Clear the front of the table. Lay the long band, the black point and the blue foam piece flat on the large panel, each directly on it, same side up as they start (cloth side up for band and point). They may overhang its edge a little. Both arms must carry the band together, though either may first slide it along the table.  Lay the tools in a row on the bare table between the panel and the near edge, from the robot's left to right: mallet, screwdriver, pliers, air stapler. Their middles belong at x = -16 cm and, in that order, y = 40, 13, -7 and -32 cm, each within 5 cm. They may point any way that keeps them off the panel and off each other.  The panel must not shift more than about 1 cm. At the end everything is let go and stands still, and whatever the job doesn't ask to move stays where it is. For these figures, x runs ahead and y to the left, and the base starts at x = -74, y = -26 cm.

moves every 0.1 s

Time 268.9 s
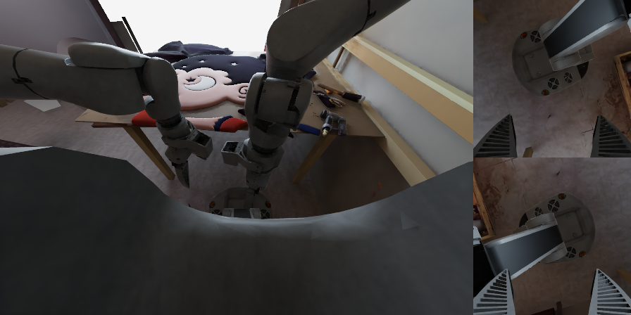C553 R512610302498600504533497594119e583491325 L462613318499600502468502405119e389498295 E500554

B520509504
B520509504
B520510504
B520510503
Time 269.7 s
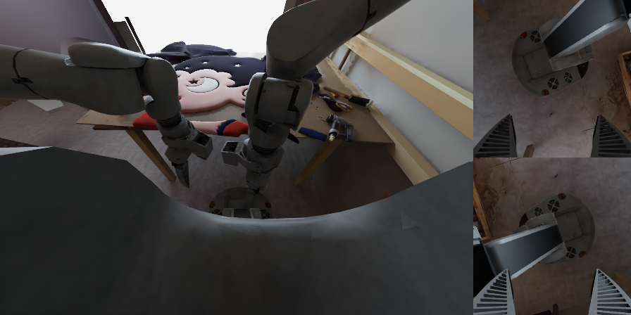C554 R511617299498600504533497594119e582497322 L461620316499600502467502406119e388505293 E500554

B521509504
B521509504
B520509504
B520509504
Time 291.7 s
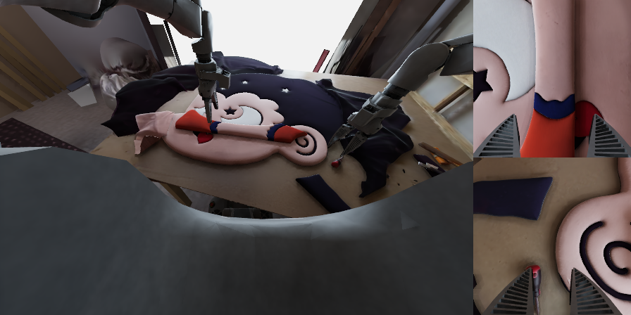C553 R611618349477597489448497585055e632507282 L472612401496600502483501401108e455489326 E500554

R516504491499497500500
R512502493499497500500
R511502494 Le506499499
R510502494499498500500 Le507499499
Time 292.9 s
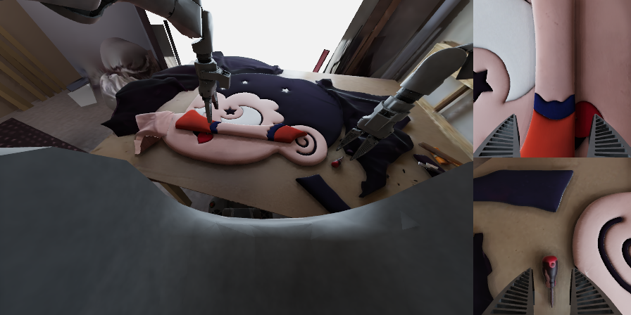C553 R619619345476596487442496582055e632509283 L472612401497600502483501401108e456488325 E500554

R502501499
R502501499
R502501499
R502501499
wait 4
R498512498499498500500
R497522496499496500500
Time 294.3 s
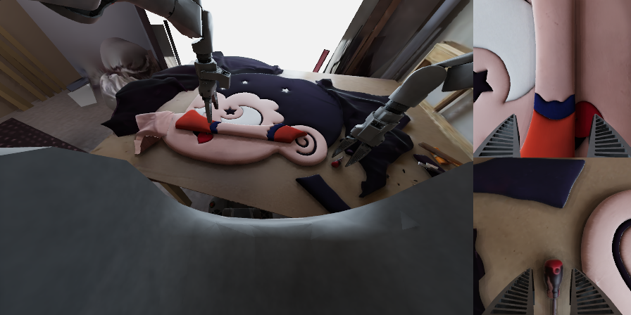C553 R619629343477596485439497579055e631512285 L472612401497600502483501401108e456488325 E500554

R497510500500499500500
R497508501
R497506501
R498505502
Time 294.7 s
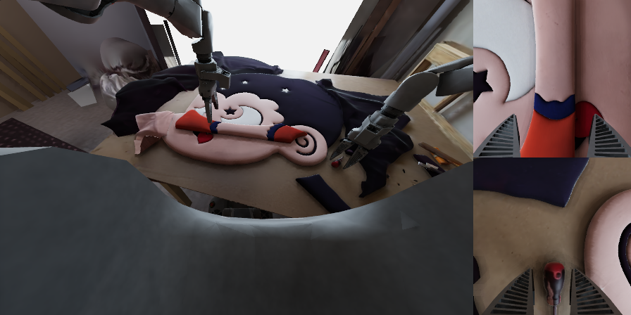C553 R618632342477596485438498578055e631513286 L472612401497600502483501401108e456488325 E500554

R497505502
R498504502e500507499
R498503502e500506498
R500504498
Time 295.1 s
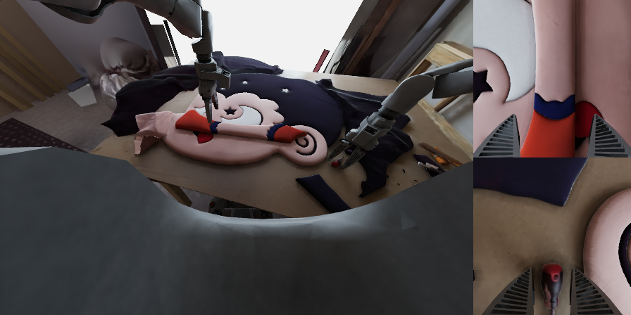C553 R617634342477596485438497578055e631514286 L472612401497600502483501401108e456488325 E500554

hold
R499500502
R499499503
R499499503
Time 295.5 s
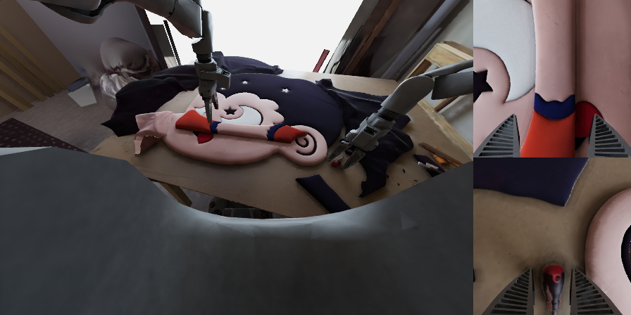C553 R617634342477596485438498578055e631514286 L472612401497600502483501401108e456488325 E500554

R499499502
hold
hold
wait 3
R500500500500500500460
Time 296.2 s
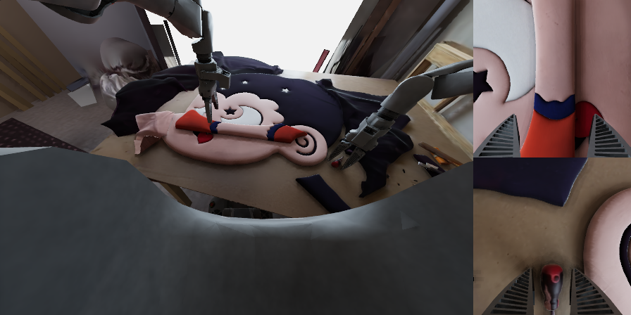C553 R617634342477596485438497578045e631514286 L472612401497600502483501401108e456488325 E500554

R500500500500500500460
R501500500500500500465
R501500500500500500470
R500500500500500500470
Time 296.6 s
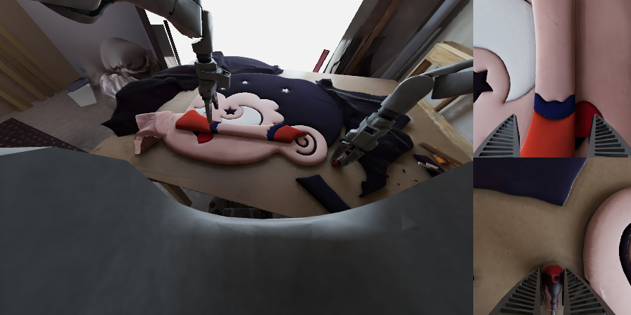C553 R617634342477596485438497578031e631514285 L472612401497600502483501401108e456488325 E500554

R500500500500500500470
R499488500
R499475500
R494468500
R490467500
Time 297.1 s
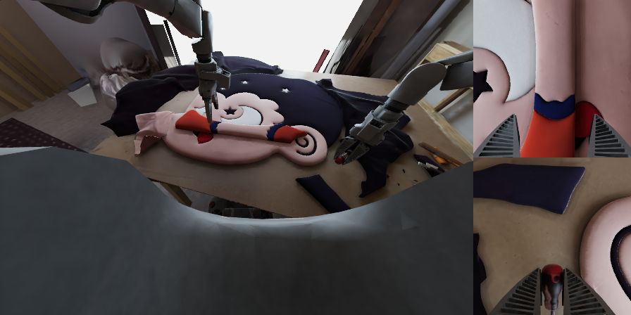C553 R616625341478596485437498578031e632511282 L472612401497600502483501401108e456488325 E500554

R482470500
R476474499
R470482498
R467489497e501488493
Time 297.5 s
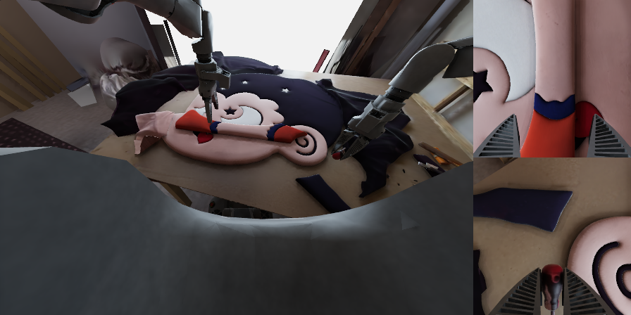C553 R606616340478596485438498578031e633508278 L472612401497600502483501401108e456488325 E500554

R464496494e501488497
R463497498
R475499498
R476502496
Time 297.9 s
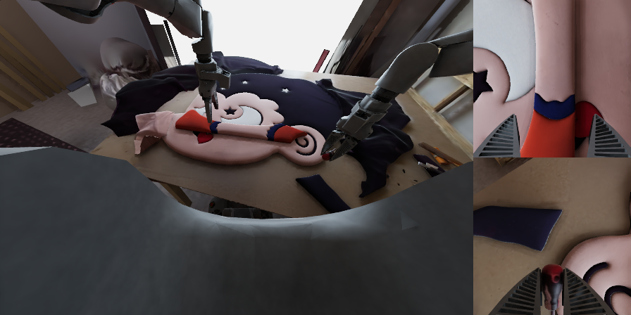C553 R594615339478596486438497578031e633505277 L472612401497600502483501401108e456488325 E500554

R469504494
R463504493
R477502495
R476502495
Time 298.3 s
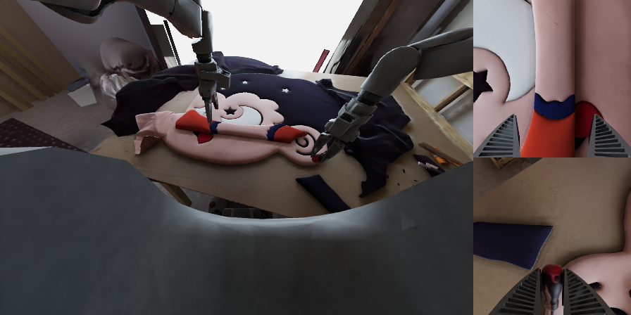C553 R583616337478596486438497578031e633503279 L472612401497600502483501401108e456488325 E500554

R468503495
R463504493500501501490
R477504494
R477503494
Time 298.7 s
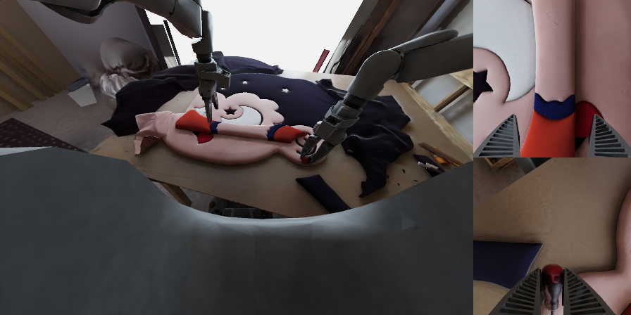C553 R572617335477596486439496579031e631502282 L472612401497600502483501401108e456488325 E500554

R468503495
R463505492
R478505493e496504511
R478505492e495505512
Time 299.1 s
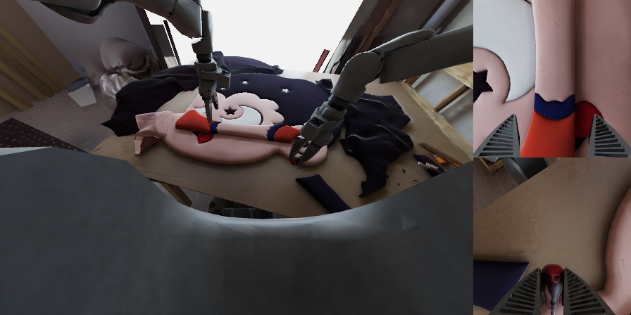C553 R560618334477596487439496579031e629500288 L472612401497600502483501401108e456488325 E500554

R471506491
R464506490
R478505493
R479505492498501499490
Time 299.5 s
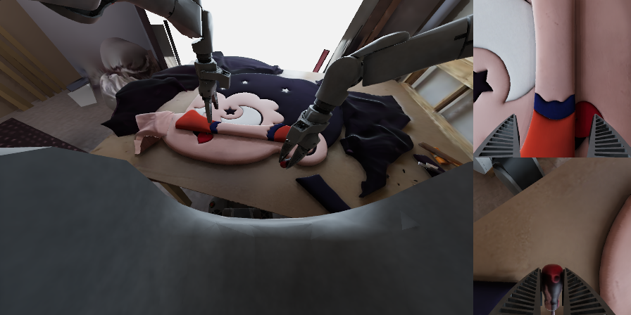C553 R549619332477596486439496579031e625500294 L472612401497600502483501401108e456488325 E500554

R469504493
R465506491
R479506492e491505514
R479506492e490507514
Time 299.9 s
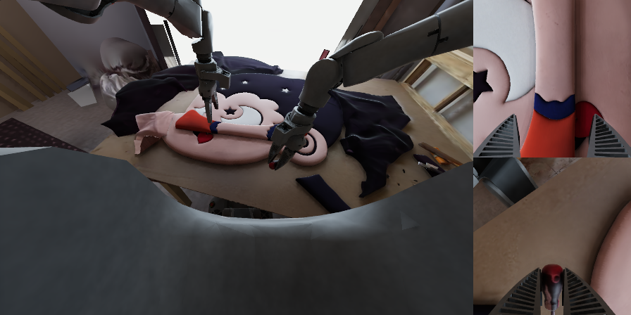C553 R537620331477596486440497580031e620500302 L472612401497600502483501401108e456488325 E500554

R471506491
R465506489
R479506492
R479506492
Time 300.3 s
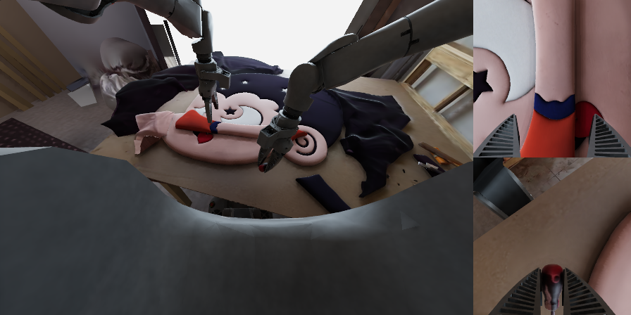C553 R526621328477596486439497580031e613501310 L472612401497600502483501401108e456488325 E500554

R470505493
R466506492
R480505493
R479505493
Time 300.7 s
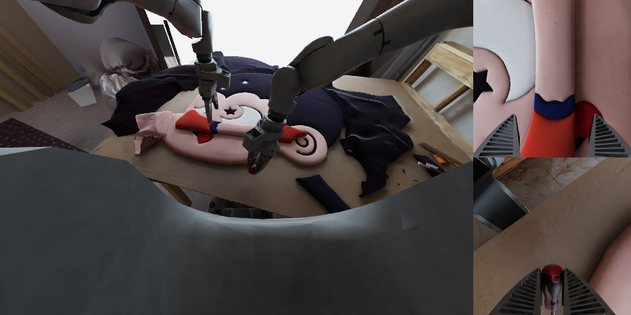C553 R514622326477596486439497580031e605502317 L472612401497600502483501401108e456488325 E500554

R470505494
R465507492e473516518
R479506494e483514511
R480507491
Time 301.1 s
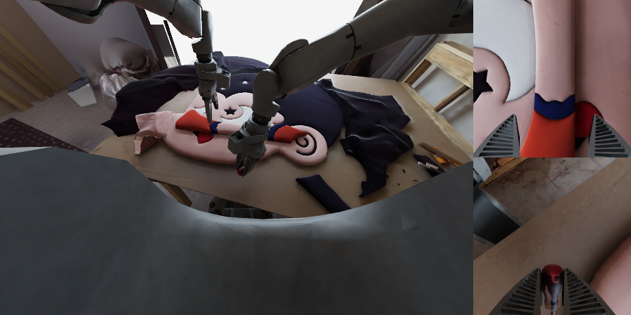C553 R503623325477596486439497580031e596506322 L472612401497600502483501401108e456488325 E500554

R471505492500501500490
R471505493
R473506493
R469506493
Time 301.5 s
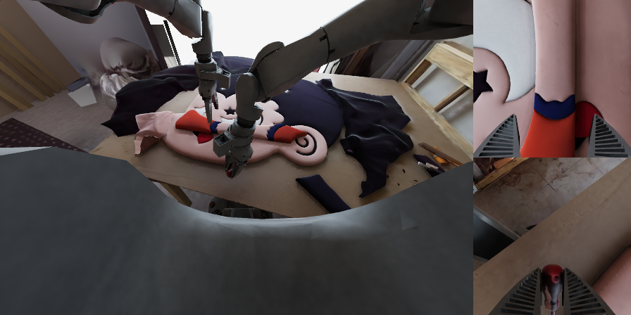C553 R491624323476596487440496580031e586510326 L472612401497600502483501401108e456488325 E500554

R469508492
R474509492499501499490
R479507494e480516504
R486509495e486516502
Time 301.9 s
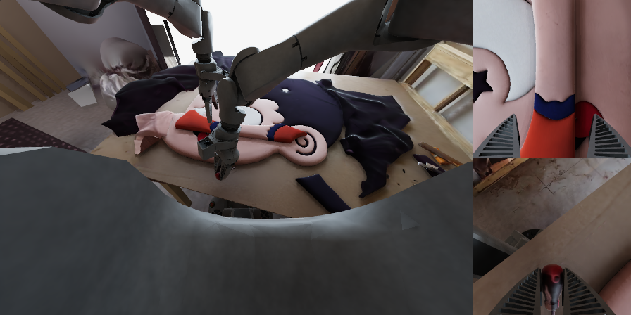C553 R481627321476596487441497580031e576514328 L472612401497600502483501401108e456488325 E500554

R492513495
R494512497
R495510499
R496508499
